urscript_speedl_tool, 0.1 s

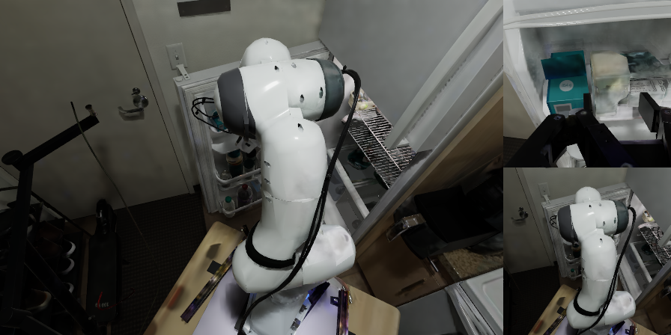R -65 754 825, -42 43 80, 90 8 43, 50. Camera 950, 0 80 60, 100 0 0

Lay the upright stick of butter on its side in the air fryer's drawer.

speedl(in_tool([0.022, 0.001, 0.073, 0.00, 0.00, 0.00]), a=5)
rq_move(111)
